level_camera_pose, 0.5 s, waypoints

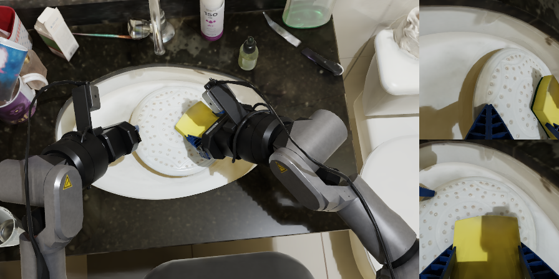R -15 1007 312, -61 71 37, 66 18 73, 67. L -145 1002 301, 37 75 55, 86 -50 10, 0. Camera 990, 0 96 27, 100 0 0
R496752328439571537566518573067 L464750325537575555586450510000

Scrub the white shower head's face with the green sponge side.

R499755327441572536567518572026 L463753324537576553586450512000
